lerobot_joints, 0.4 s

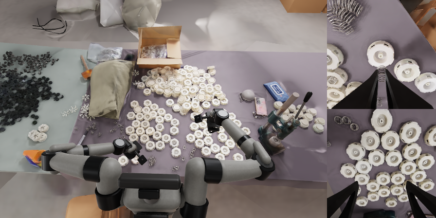R joints -43 71 -45 -112 -13 25 -76, 442 -309 174, -1 0 -100, 100 4 -1, 79. L joints -53 67 -88 -128 -36 18 -59, 280 153 76, 1 0 -100, -73 69 0, 12. Camera -130 -44 1203, 56 2 -83, 4 -100 0
{"right_j1.pos": -42.5, "right_j2.pos": 71.5, "right_j3.pos": -44.8, "right_j4.pos": -111.9, "right_j5.pos": -12.5, "right_j6.pos": 24.7, "right_j7.pos": -76.5, "right_grip.pos": 87, "left_j1.pos": -53.1, "left_j2.pos": 66.6, "left_j3.pos": -88.1, "left_j4.pos": -128.0, "left_j5.pos": -36.0, "left_j6.pos": 17.5, "left_j7.pos": -59.2, "left_grip.pos": 13}

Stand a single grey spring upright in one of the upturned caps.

{"right_j1.pos": -42.5, "right_j2.pos": 71.5, "right_j3.pos": -44.8, "right_j4.pos": -111.9, "right_j5.pos": -12.5, "right_j6.pos": 24.7, "right_j7.pos": -76.5, "right_grip.pos": 88, "left_j1.pos": -51.4, "left_j2.pos": 63.7, "left_j3.pos": -89.6, "left_j4.pos": -124.4, "left_j5.pos": -36.4, "left_j6.pos": 18.0, "left_j7.pos": -57.2, "left_grip.pos": 7}
